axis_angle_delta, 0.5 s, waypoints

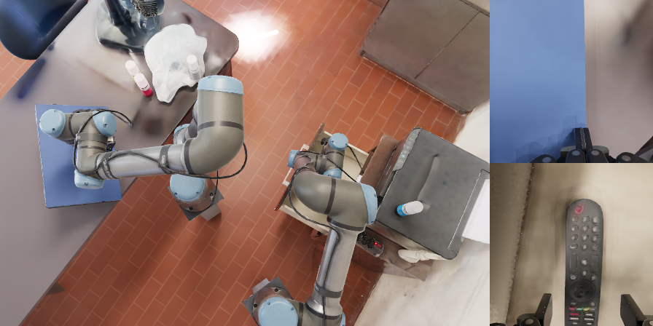R 542 66 342, -13 -12 -98, 67 -74 0, 64. L -164 535 799, 16 -7 -98, 91 -37 18, 0. Camera 32 -33 2105, 13 19 -97, 82 -57 0

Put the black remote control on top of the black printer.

right position: -0.2 -0.7 -6.4
left position: 0.0 0.0 0.0
